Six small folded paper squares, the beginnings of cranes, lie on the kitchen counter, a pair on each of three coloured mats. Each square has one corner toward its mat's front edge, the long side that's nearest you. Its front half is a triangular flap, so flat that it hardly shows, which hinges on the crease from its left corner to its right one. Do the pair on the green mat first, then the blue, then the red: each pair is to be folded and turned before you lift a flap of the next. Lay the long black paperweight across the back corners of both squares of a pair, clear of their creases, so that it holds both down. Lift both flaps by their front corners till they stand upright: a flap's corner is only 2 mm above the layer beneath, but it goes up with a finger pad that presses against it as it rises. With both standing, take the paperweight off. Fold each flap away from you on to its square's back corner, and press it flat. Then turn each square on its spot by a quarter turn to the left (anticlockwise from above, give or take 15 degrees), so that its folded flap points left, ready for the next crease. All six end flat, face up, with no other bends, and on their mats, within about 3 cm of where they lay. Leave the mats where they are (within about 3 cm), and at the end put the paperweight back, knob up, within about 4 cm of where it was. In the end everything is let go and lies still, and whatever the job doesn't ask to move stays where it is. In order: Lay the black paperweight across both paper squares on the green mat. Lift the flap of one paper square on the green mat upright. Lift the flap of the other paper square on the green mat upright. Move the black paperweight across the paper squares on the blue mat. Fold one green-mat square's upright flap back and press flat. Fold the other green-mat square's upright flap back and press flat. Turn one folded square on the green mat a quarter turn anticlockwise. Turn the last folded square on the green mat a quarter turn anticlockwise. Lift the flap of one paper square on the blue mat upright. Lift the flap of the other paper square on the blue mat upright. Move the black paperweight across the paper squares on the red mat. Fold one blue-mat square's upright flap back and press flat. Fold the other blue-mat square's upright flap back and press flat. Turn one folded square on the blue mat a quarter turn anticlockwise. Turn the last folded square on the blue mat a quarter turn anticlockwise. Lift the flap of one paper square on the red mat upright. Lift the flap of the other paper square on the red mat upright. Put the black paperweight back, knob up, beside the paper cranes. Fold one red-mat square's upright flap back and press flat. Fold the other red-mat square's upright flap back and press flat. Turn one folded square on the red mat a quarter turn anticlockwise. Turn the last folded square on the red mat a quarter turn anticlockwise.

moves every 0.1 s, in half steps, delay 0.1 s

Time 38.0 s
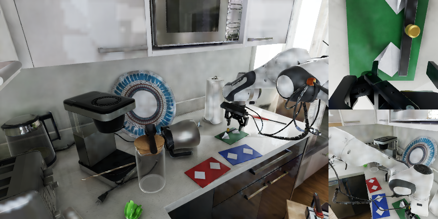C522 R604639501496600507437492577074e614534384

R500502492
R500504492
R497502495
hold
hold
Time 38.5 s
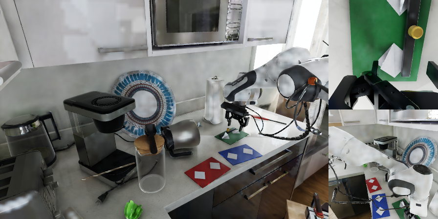C522 R605639500496600506438492578074e614533384

hold
hold
R502502502
R503502503
hold
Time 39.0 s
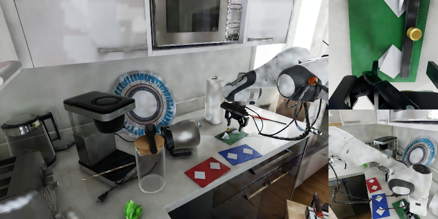C522 R604639500496600507438492578074e614533383

hold
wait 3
R492496508504498499500
R486492515506496499500
R482490517508496500500
R484490517508496500500
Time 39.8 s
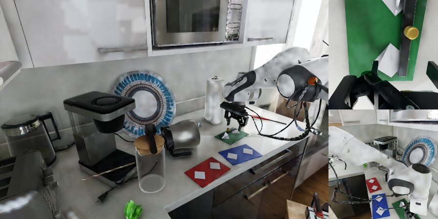C522 R603639501496600509438490578074e613533383

R484490515508496500500
R486490515506498499500
R487492513506498499500
R487492513506498499500
R492494510
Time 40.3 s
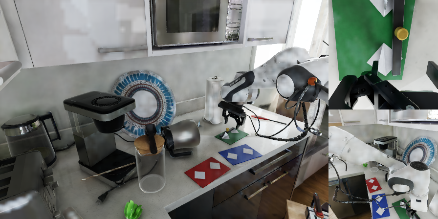C522 R600637504496599514436487576074e612533383

R497496505
hold
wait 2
R497496505502498500500
R494494509504498499500
R490494510
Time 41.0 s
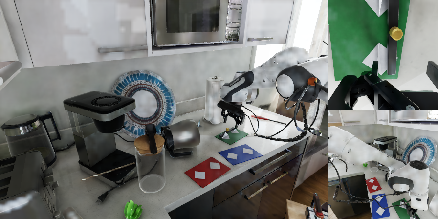C522 R599637506496599516436485575074e612533383

R490496508
R493498505
R497498503
R499498504
R501498504
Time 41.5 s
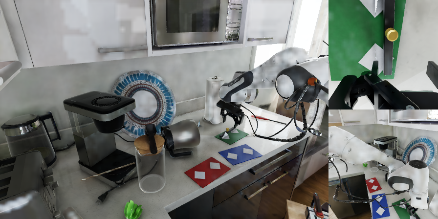C522 R598636506496598517436484575074e612533383

R501498504
R501498504
R501498504
R501498504
R501498504
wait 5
R503504495
R506504491
R500504482496502499500
R492504470490504498500
R475508445479508495500
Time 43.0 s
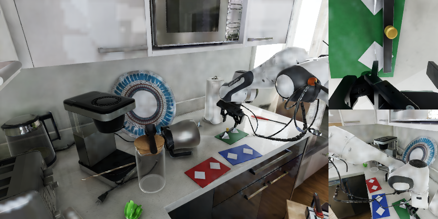C522 R599636506496598517436484575074e611533383

R459512424468510495500
R456510429470510496500
R463510443477508495500
R481506465484504497500
R494506480490502498500
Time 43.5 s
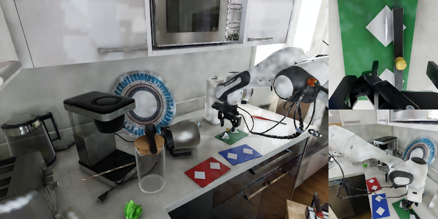C522 R592638496499600503440497580074e609533382

R500504492
R501502496
hold
hold
hold
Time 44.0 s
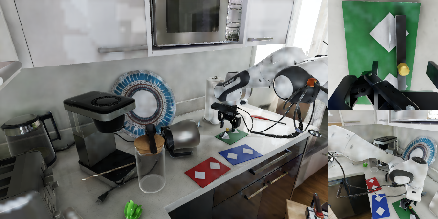C522 R592638494500600500440500580074e609533382

hold
hold
hold
hold
hold
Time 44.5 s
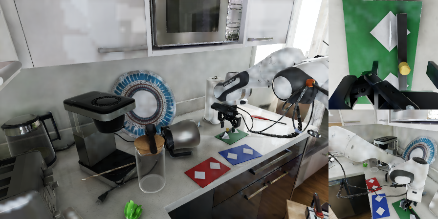C522 R592639494500600499440501580074e609534382

hold
hold
hold
hold
hold
R498500500500492500460
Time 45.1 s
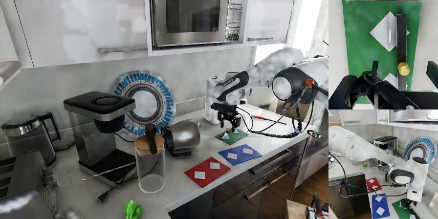C522 R592638494500600499440501580074e609534382

R496500501500482500460
R496500501500482500460
R498500502500486500460
R500500502500490500460
R500500502500492500460
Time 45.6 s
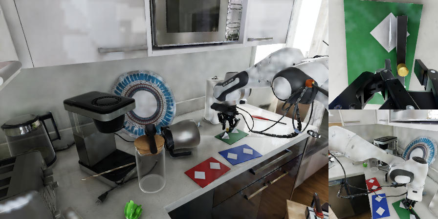C522 R591638494500600499437501578036e608534382

R502502502500492500470
R502502502500492500479
R499488504500494500485
R499476506500496500485
R496446509500498500485
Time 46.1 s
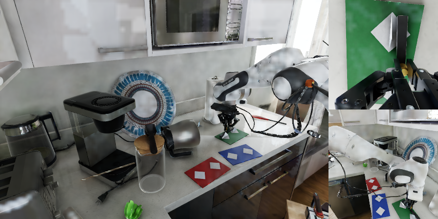C522 R591638494500600499435501576016e608534382

R495418513
R497414503
R502418492502504498490
R507442450502512498490
R509462414502520498490
